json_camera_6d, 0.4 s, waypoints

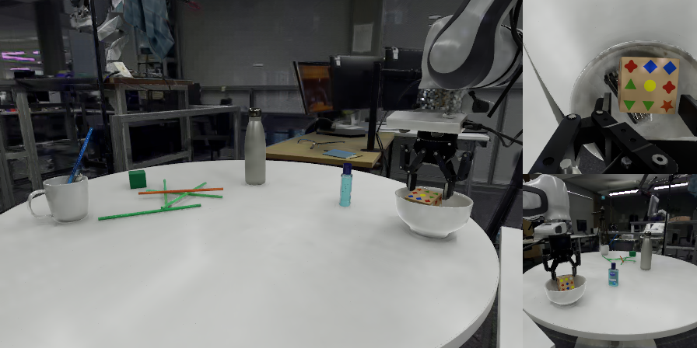R 358 40 693, 0 97 25, -62 -20 75, 70. Camera 302, 0 -97 -24
{"arm": {"position": [0.358, 0.040, 0.693], "rotation": [-0.781, 0.156, -0.605, -0.625, -0.199, 0.755], "gripper": 0.070}}

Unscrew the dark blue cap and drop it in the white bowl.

{"arm": {"position": [0.353, -0.012, 0.689], "rotation": [-0.771, 0.155, -0.618, -0.637, -0.190, 0.747], "gripper": 0.070}}
